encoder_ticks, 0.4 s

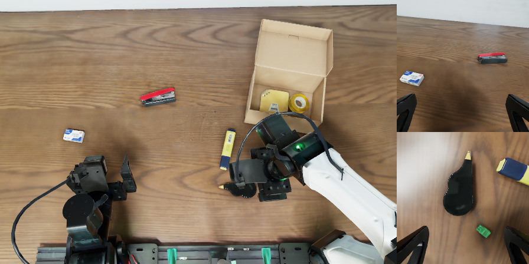R joints 29 79 47 -52 -13 -66, 184 -101 80, -3 24 -97, 99 13 0, 79. L joints 7 0 8 -28 4 -2, 218 264 138, 93 4 -36, 7 -100 6, 93. Camera 28 37 895, 33 1 -95, -1 -100 -1
2379,2942,2586,1452,1900,1292,79,2124,2052,2134,1727,2098,2029,93

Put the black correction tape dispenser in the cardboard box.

2394,2949,2549,1502,1864,1305,79,2124,2052,2134,1727,2098,2029,93
